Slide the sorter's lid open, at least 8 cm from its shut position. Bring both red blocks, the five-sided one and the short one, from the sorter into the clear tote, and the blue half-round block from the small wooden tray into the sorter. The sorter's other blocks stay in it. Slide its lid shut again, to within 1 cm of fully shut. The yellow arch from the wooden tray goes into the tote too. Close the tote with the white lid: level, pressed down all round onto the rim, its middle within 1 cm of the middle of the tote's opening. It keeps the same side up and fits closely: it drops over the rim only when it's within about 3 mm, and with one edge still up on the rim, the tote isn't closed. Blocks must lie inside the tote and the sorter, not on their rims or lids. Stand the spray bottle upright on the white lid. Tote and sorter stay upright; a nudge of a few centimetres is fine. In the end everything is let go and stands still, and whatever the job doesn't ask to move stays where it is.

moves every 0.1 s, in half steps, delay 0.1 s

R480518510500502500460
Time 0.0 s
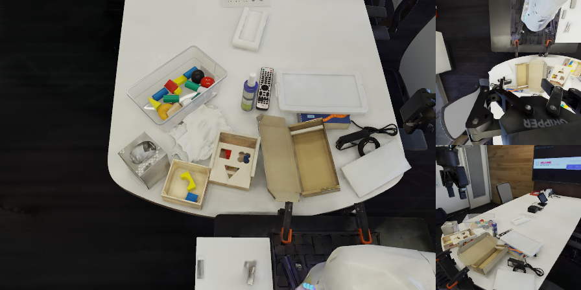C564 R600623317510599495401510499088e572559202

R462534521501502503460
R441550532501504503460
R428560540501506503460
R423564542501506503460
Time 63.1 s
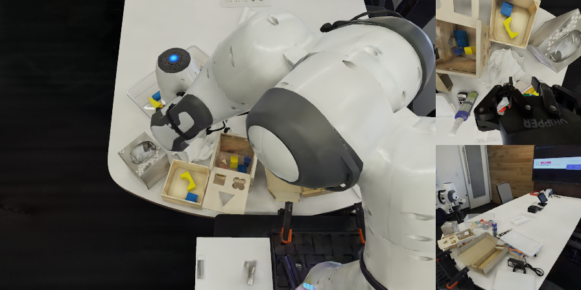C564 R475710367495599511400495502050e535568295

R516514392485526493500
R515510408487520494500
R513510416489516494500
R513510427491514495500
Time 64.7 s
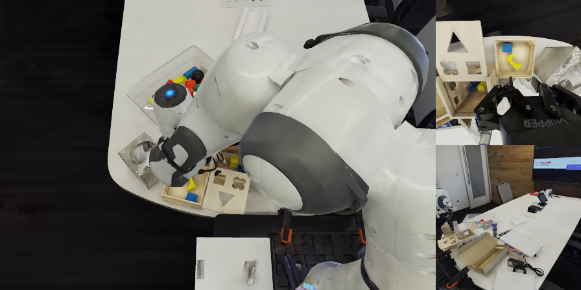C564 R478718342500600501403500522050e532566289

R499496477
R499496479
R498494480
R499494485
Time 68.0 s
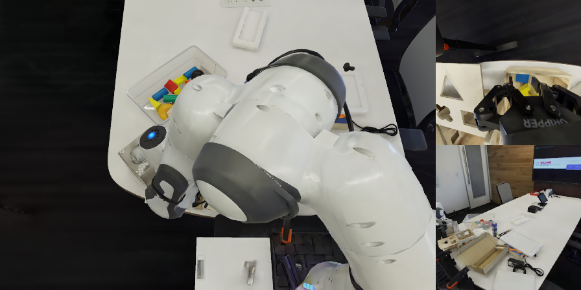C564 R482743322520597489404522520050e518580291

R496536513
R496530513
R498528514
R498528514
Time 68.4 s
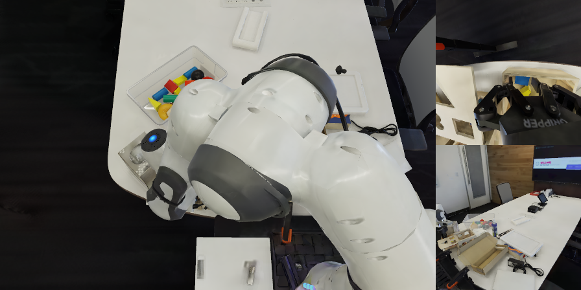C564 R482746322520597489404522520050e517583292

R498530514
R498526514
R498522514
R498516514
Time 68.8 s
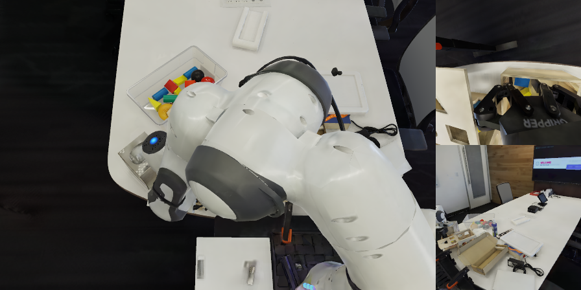C564 R483749322520597489404522520050e516585293

R498512514
R498510512
R498506508
R497504503
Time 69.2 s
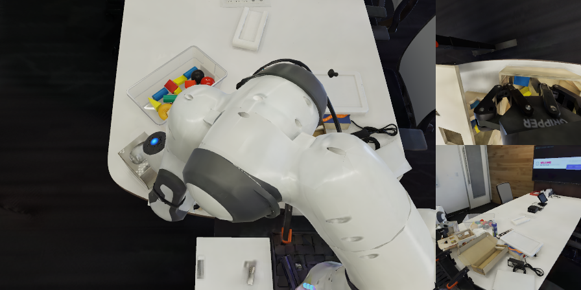C564 R483750323520598491404521520050e515586293

hold
hold
hold
hold
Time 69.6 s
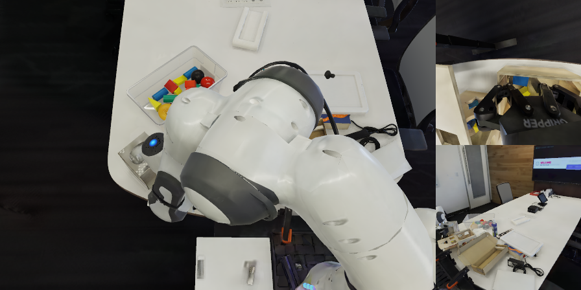C564 R482751324520598492404521520050e514587292

hold
R501498498499500502460
R501498498499500502460
R501498498499500502460
R503498497500500500463
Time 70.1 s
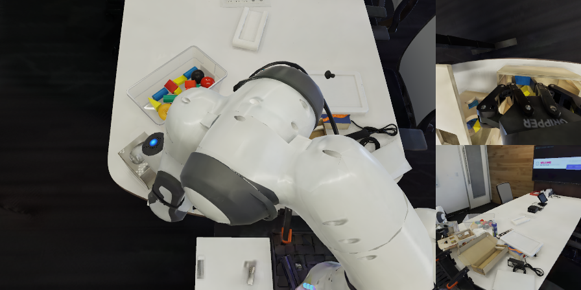C564 R482751324520598492404521520036e514587292

R503498497500500500466
R503498497500498500466
R503498497500498500466
R503498497
R503498497
R503498497
R503498497
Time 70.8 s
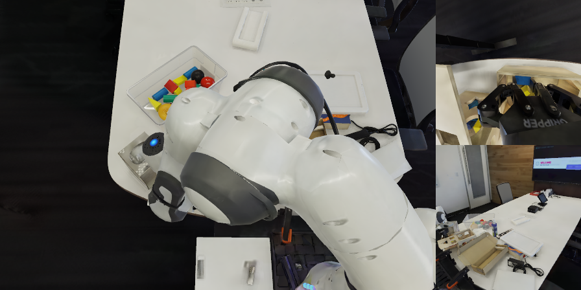C564 R482751324519598492404521520035e514587292

R503498497
R503498497
hold
hold
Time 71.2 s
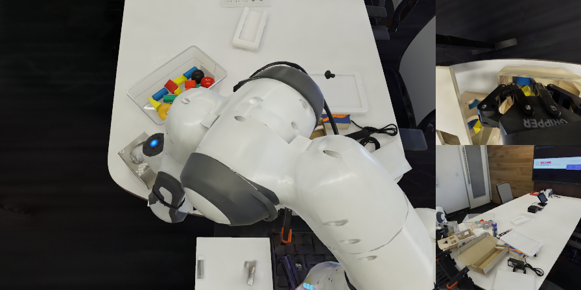C564 R482751324520598492404521520035e514587292

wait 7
R497486503
R495472503
R496456501
R498444499
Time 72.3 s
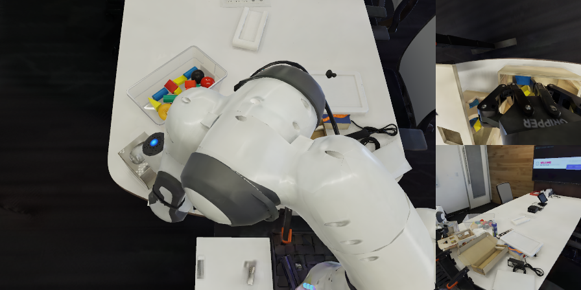C564 R482749324519598492404520520035e515585292

R503426497
R506412494
R509392492
R509376492
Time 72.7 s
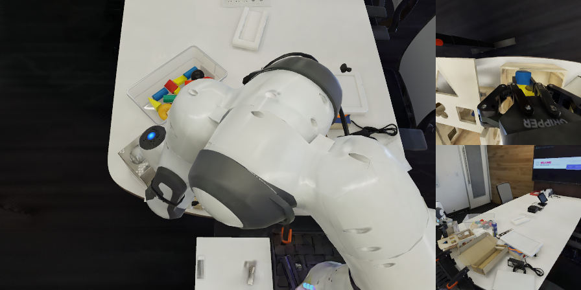C564 R481740325518598493404519520035e518578289

R509354490
R511340491
R518334497496496499490
R524332504498492499490
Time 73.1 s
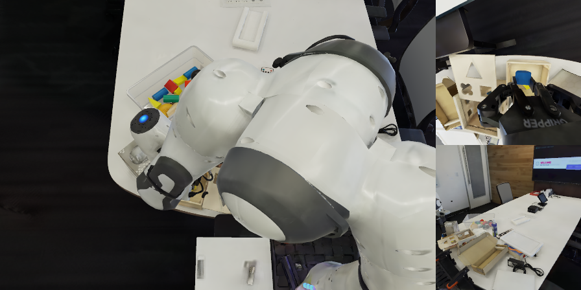C564 R480721325518598493404519520035e527566283

R544376527499480504490
R558420548500468506490
R559464546499470504490
R562496556498466506490
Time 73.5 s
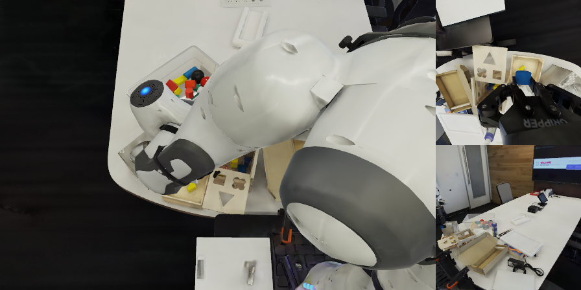C564 R484703329515599494402516510035e538556278

R557514565501462509490
R542516558501466509490
R545518563503464509490
R545520569503460509490
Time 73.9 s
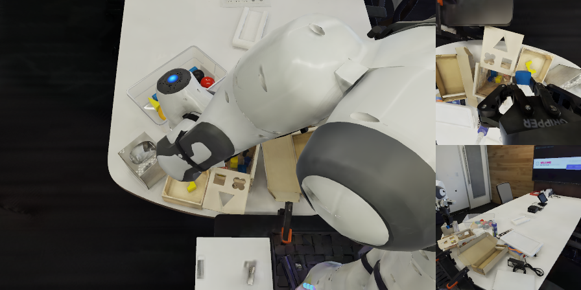C564 R493704336512599495401512493035e543554280

R535518560503466509490
R540522565503464509490
R536524564501464509490
R532526559501466509490
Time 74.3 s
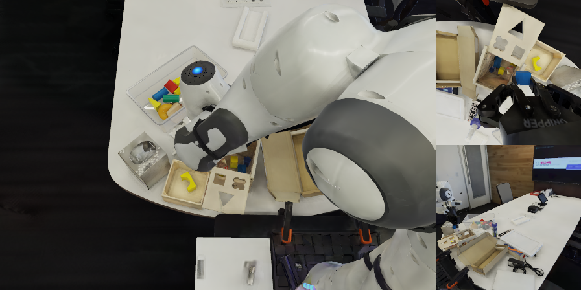C564 R500705345508600498403508475035e545555284

R525526552501470509490
R517524545499474508490
R510520539499478508490
R504518533499482508490
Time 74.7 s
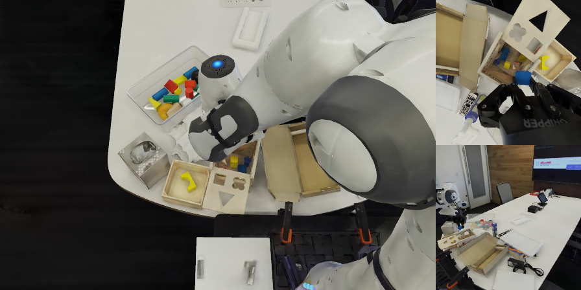C564 R507707352505600500408505461035e547556288

R498516531499486508490
R494514525500492506490
R492512525500492506490
R492512525500492506490
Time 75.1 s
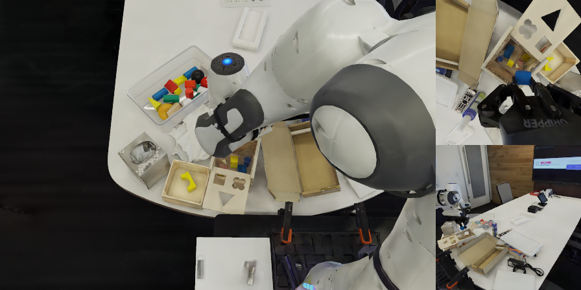C564 R509708354503600500411503454035e549557290

R493514527500492506490
R495514528498494506490
R490514524498496506490
R487512521
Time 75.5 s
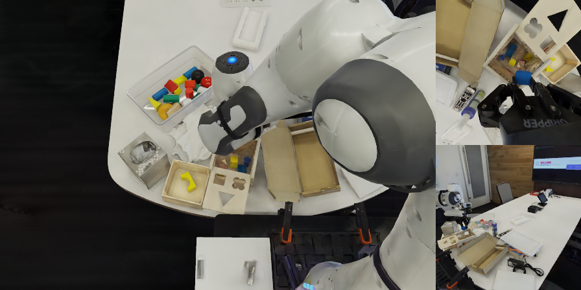C564 R511709356502600500413502450035e550557291

R482510517
R482510517
R480508517
R482508517
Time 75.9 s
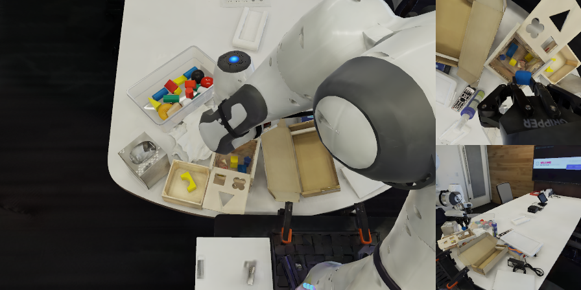C564 R511709356502600500414502449035e550557292

R486508517
R492508512
R496506507
hold
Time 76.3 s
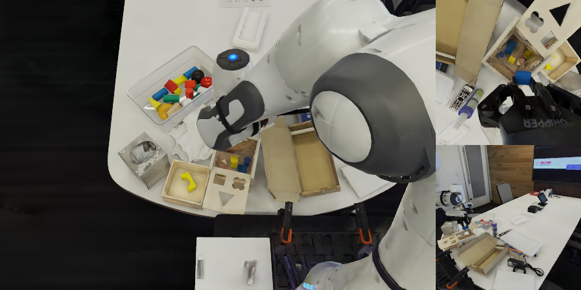C564 R509710358500600500414500450035e550558294

hold
R499496497
R501496496
R501496496
R503496497
R503496497
R503496497
R503496497
R503496497
R519498485499500491490
R536500474495500484490
R560502456493500470490
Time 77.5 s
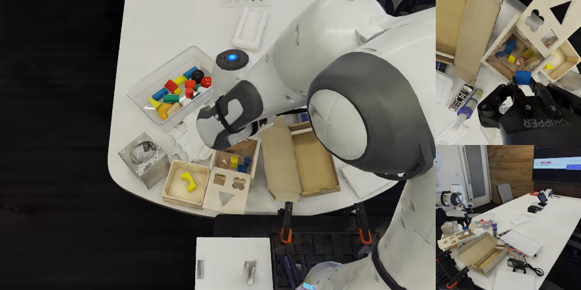C564 R509711358501600499414500449035e549559294

R579502446490500461490
R570498451491500463490
R558516462493502470490
R549534472495502475490
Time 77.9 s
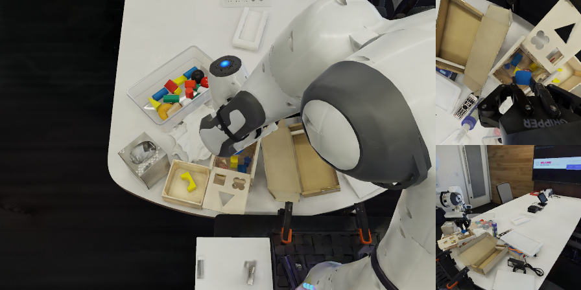C564 R517713351514599494415509448035e547559292

R539562483498502480490
R528586490499502485490
R519574500500502487490
R511576510503502490490
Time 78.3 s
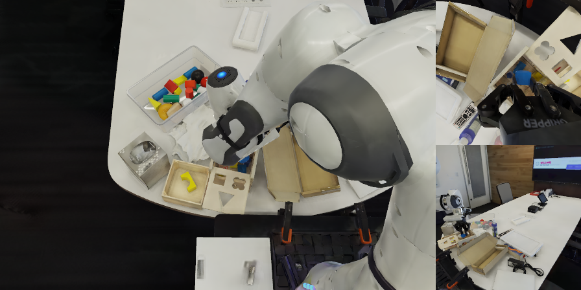C564 R522719347520598491415513448035e545561294

R506574519504500493490
R504556520504500493490
R505556518504500493490
R505554518504500493490
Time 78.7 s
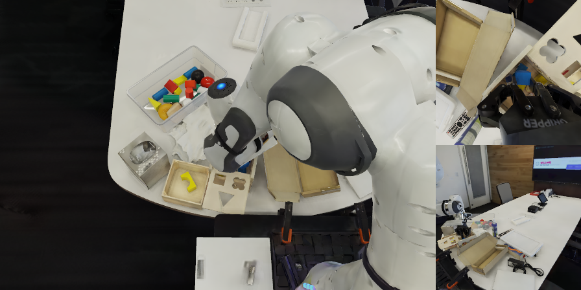C564 R522728346521597490415513448035e541566299

R503548518504500493490
R505546516504500493490
R505542516506500496490
R505538516506500496490
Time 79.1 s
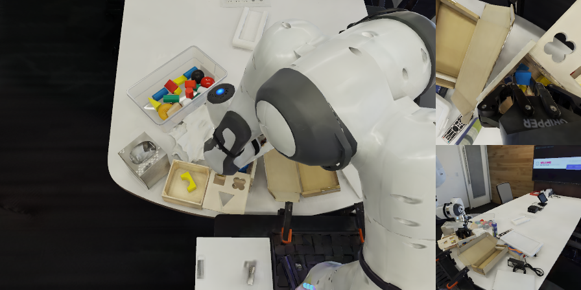C564 R522733347522597490416514448035e539570302

R506534514504500495490
R506532514504500493490
R505532516504500493490
R505534516504500495490
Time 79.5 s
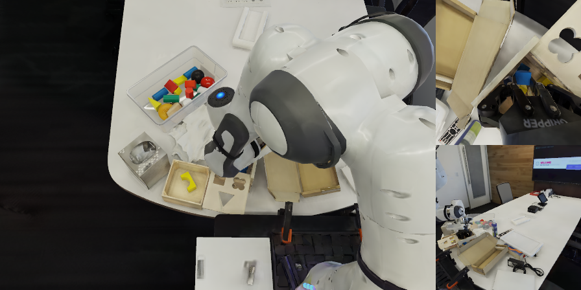C564 R522736347522597491416514448035e537573303

R506528514504500495490
R506524514504500495490
R506518514504500495490
R506514514506500496490
